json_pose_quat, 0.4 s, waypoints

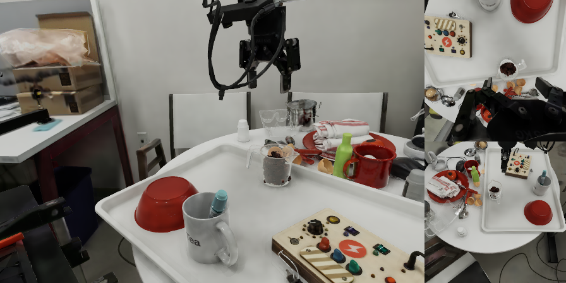R 639 27 249, 1 -3 -100, 6 100 -3, 83. Camera 159 -364 396, 58 72 -39, 76 -65 -6
{"arm": {"position": [0.639, 0.027, 0.249], "rotation": [0.004, 0.028, 0.999, -0.015], "gripper": 0.083}}

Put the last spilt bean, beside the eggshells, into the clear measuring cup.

{"arm": {"position": [0.633, 0.033, 0.254], "rotation": [-0.001, 0.034, 0.999, 0.001]}}
